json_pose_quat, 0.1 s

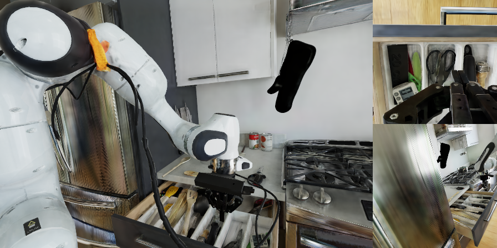R 394 -240 35, -4 6 -100, 2 100 6, 0. Camera -137 -413 454, 87 46 -17, 45 -89 -9
{"arm": {"position": [0.394, -0.240, 0.035], "rotation": [0.021, -0.011, -0.999, -0.028], "gripper": 0.000}}

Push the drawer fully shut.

{"arm": {"position": [0.343, -0.218, 0.035], "rotation": [0.015, -0.006, -1.000, -0.016]}}
